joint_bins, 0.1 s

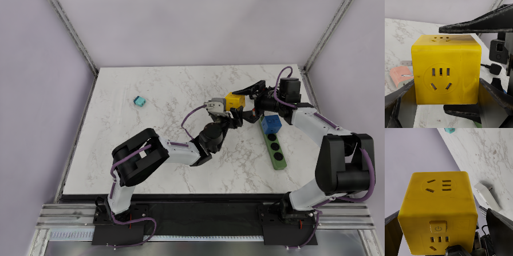R joints 2 92 58 -5 -46 78, 383 -141 188, 51 75 -43, -49 -16 -86, 85. L joints -59 117 62 63 -36 -17, 362 -119 189, 92 -38 11, -39 -84 37, 58. Camera -111 15 855, 50 3 -87, 1 -100 -3

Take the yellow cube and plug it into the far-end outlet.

128 128 128 128 128 128 253 128 128 128 128 128 128 53
